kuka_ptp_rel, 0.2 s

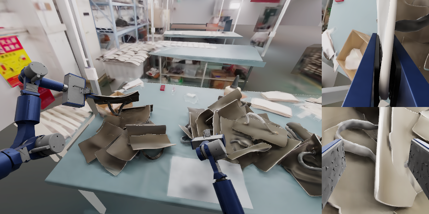R joints -85 107 77 -98 -58 64 15, 622 -302 145, 71 -48 -51, -23 -85 47, 56. L joints -147 -89 76 -67 -24 89 98, 758 374 327, 58 -46 -67, -79 -11 -61, 5. Torso joints 600. Base. Camera 114 2 753, 79 0 -61, 0 -100 1

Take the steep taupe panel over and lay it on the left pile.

R: PTP_REL {A1 -0.82, A2 2.13, A3 1.10, A4 0.56, A5 -2.84, A6 1.27, A7 2.96}
R: GRIP(56.0)
L: GRIP(0.0)
